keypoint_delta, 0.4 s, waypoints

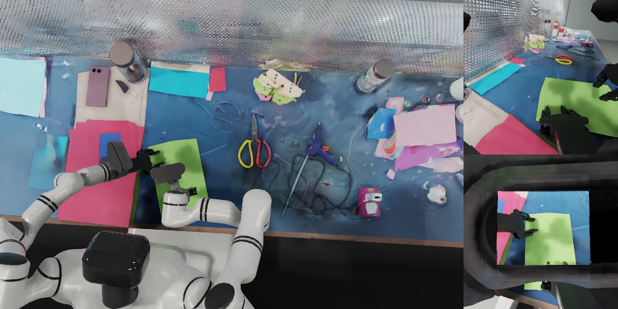R -159 1338 21, -4 99 13, 98 1 19, 41. L -258 1366 134, 65 71 28, 40 0 -92, 36. Camera 1383, 0 99 11, 100 0 0

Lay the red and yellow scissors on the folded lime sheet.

R649477547492501493521500482 L500500500502500496499500504
